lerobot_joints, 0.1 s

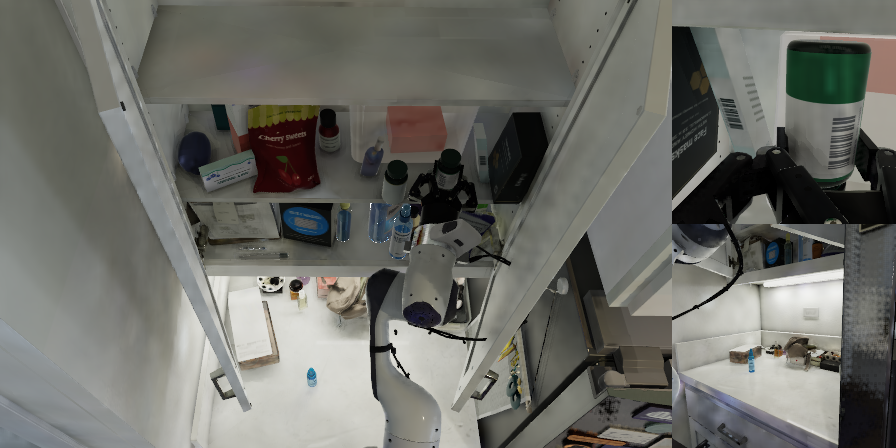R joints -4 12 -15 -46 -7 150 7, 667 -194 862, 93 -37 5, 37 93 -1, 49. Camera -41 146 1744, 56 -8 -83, -13 -99 1
{"j1.pos": -3.6, "j2.pos": 12.5, "j3.pos": -14.9, "j4.pos": -45.8, "j5.pos": -7.4, "j6.pos": 150.5, "j7.pos": 6.8, "grip.pos": 56}

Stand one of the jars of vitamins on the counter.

{"j1.pos": -3.4, "j2.pos": 12.2, "j3.pos": -14.9, "j4.pos": -45.7, "j5.pos": -7.6, "j6.pos": 150.1, "j7.pos": 7.1, "grip.pos": 10}
